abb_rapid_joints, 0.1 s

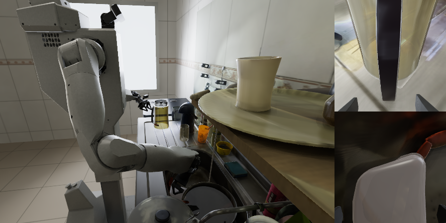R joints -21 -46 55 80 33 31 71, 416 -268 85, -29 18 -94, 57 82 -1, 89. L joints -41 24 38 -103 12 1 69, 288 487 282, 62 -59 -51, -69 -72 0, 55. Camera 260 -955 784, 13 93 -34, 99 -14 0
T_ROB_R: MoveAbsJ [-21.5,-46.2,55.0,80.4,32.6,31.1,70.7], vmax, fine, tool0;
T_ROB_R: g_MoveTo 89.0;
T_ROB_L: MoveAbsJ [-41.2,24.1,38.2,-103.3,12.1,1.1,68.9], vmax, fine, tool0;
T_ROB_L: g_MoveTo 55.1;

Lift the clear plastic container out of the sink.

T_ROB_R: MoveAbsJ [-21.3,-45.9,55.2,80.0,32.7,31.8,70.2], vmax, fine, tool0;
T_ROB_R: g_MoveTo 89.8;
T_ROB_L: MoveAbsJ [-40.8,23.7,38.0,-103.4,12.1,0.8,69.0], vmax, fine, tool0;
T_ROB_L: g_MoveTo 55.8;
